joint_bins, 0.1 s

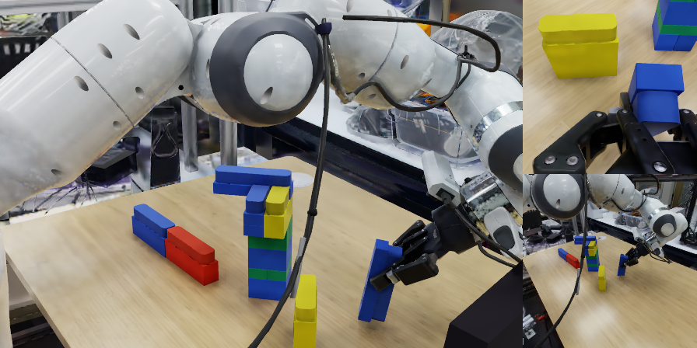R joints 2 54 -10 -66 31 75 24, 577 67 90, -61 45 -65, 60 80 -1, 32. Camera 17 -595 597, 44 82 -38, 88 -47 0

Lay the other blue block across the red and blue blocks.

138 127 126 132 124 132 144 0
